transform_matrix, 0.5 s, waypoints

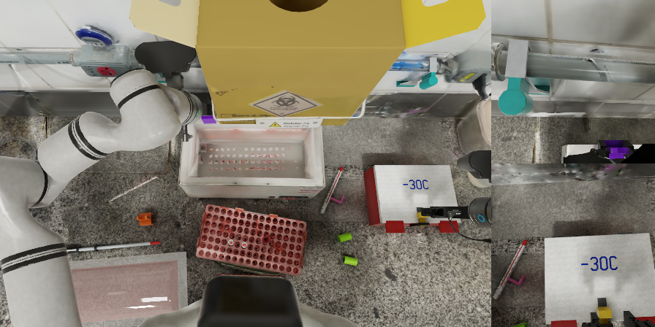R 249 -427 144, 15 1 -99, 1 -100 0, 37. L 463 97 214, 43 -11 -90, -1 -99 12, 26. Camera 149 5 845, 29 0 -96, 1 -100 0
right matrix: 0.989 0.008 0.145 0.249 0.008 -1.000 0.005 -0.427 0.145 -0.004 -0.989 0.144; gripper: 0.037
left matrix: 0.904 -0.007 0.427 0.463 0.045 -0.993 -0.110 0.097 0.425 0.119 -0.898 0.214; gripper: 0.026

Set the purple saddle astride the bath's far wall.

right matrix: 0.989 0.009 0.147 0.250 0.008 -1.000 0.005 -0.426 0.147 -0.004 -0.989 0.145; gripper: 0.036
left matrix: 0.905 -0.006 0.425 0.463 0.045 -0.993 -0.110 0.097 0.422 0.118 -0.899 0.192; gripper: 0.000
